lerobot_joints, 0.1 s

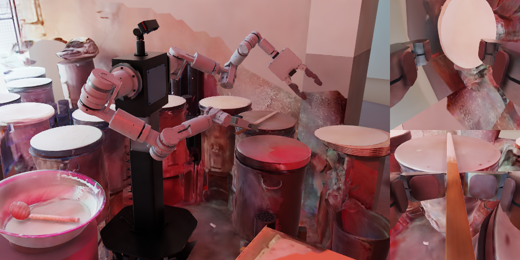R joints 148 -108 18 54 -123 29 -10, 499 380 831, 30 85 -42, 94 -34 0, 3. L joints -152 -62 131 -99 -27 91 46, 830 468 1064, 76 4 -64, -64 -3 -77, 101. Camera 897 -1674 1569, -32 88 -34, 94 34 0
{"right_j1.pos": 148.4, "right_j2.pos": -108.4, "right_j3.pos": 18.3, "right_j4.pos": 54.2, "right_j5.pos": -123.0, "right_j6.pos": 28.6, "right_j7.pos": -10.4, "right_grip.pos": 3, "left_j1.pos": -151.9, "left_j2.pos": -62.3, "left_j3.pos": 130.9, "left_j4.pos": -99.0, "left_j5.pos": -27.3, "left_j6.pos": 91.3, "left_j7.pos": 46.1, "left_grip.pos": 99}

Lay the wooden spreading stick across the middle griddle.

{"right_j1.pos": 148.3, "right_j2.pos": -108.5, "right_j3.pos": 18.3, "right_j4.pos": 53.8, "right_j5.pos": -122.4, "right_j6.pos": 28.5, "right_j7.pos": -10.9, "right_grip.pos": 0, "left_j1.pos": -151.6, "left_j2.pos": -62.3, "left_j3.pos": 131.2, "left_j4.pos": -99.1, "left_j5.pos": -27.0, "left_j6.pos": 91.2, "left_j7.pos": 46.2, "left_grip.pos": 99}
